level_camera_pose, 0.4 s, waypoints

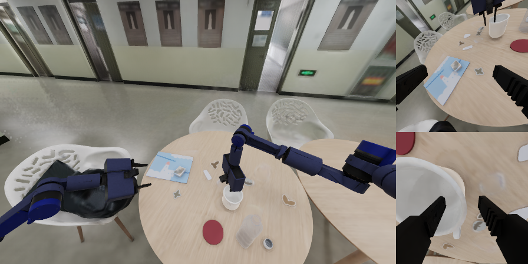R 156 623 369, 1 100 -7, -18 7 98, 40. L -227 505 350, 71 51 48, 35 34 -87, 82. Base. Camera 725, 0 61 79, 100 0 0
R539656342501600493482507598040 L443626338571551548535534413082 B500500500

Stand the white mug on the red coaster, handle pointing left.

R539658342501600493482507598031 L443626337
